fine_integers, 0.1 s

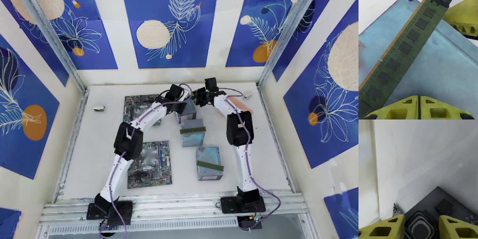R 605 -123 63, 53 49 -69, -67 -26 -69, 27. L 524 -41 96, 52 -35 -78, -55 -83 1, 0. Camera -131 5 1002, 53 -3 -85, -4 -100 1
60507,-12277,6299,-20124,12225,-2749,2679,52373,-4133,9596,26707,-7994,9394,0

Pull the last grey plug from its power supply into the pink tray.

61273,-14988,8275,-22005,12076,-6081,0,51343,-3196,6929,27140,-8085,8687,0
